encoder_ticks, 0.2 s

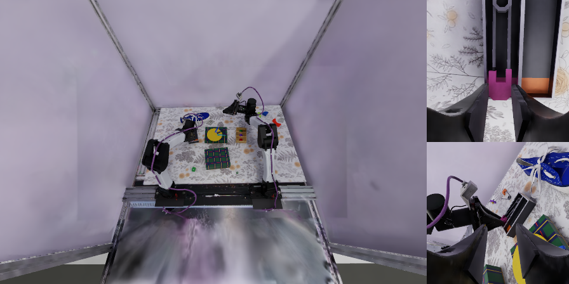R joints 8 140 105 35 -66 57, 545 -58 185, 28 96 1, 53 -15 -83, 34. L joints -20 102 64 -20 -17 -25, 392 206 51, 57 11 -81, 18 -98 0, 24. Camera -169 10 958, 50 2 -86, 0 -100 -2
2140,3638,3246,2445,1300,2695,34,1826,3208,2772,1816,1856,1761,24

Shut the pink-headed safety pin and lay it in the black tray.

2140,3638,3246,2445,1300,2695,34,1825,3210,2769,1828,1858,1763,0
